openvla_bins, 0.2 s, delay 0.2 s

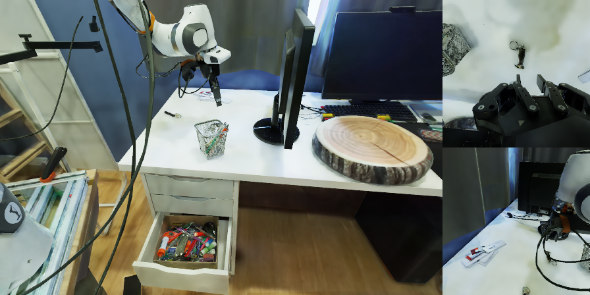R -12 -191 929, 21 76 61, -14 -60 79, 39. Camera 500, 0 -82 -58

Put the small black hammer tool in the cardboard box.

128 127 128 128 128 128 111
